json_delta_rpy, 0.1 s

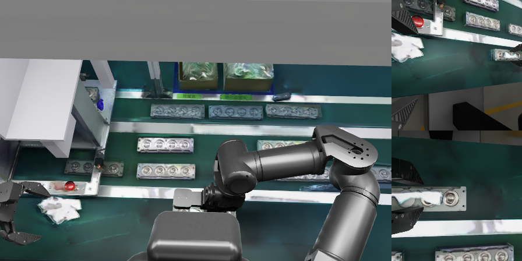R 241 -27 62, -1 18 -98, 100 2 -1, 43. L 190 422 169, 0 -50 -87, -100 0 0, 108. Camera -7 -16 1155, 45 2 -90, 4 -100 -1

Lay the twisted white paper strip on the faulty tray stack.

{"right": {"position": {"x": -0.9, "y": -0.3, "z": 11.3}, "rotation": {"roll": 0.0, "pitch": 0.2, "yaw": 0.0}, "grip": 0.41}}
